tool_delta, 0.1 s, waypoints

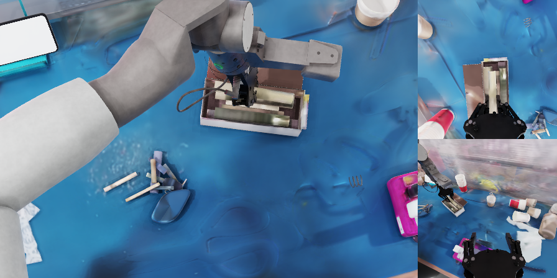R 447 711 185, -45 57 69, 84 1 54, 70. L 68 895 298, 24 97 -3, -15 0 -99, 16. Camera 973, 0 97 24, 100 0 0

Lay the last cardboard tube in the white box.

L502500501500500499495
